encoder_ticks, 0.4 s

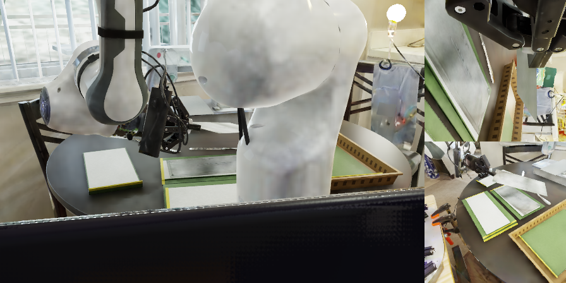R joints 43 22 -7 -138 -76 107 69, 466 56 151, 48 -82 -31, 19 -24 95, 1. Camera -407 143 433, 93 -14 -34, -15 -99 0
2539,2303,1973,480,1178,3267,2827,1

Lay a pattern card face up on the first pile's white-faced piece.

2553,2390,2005,642,1454,3108,2784,0
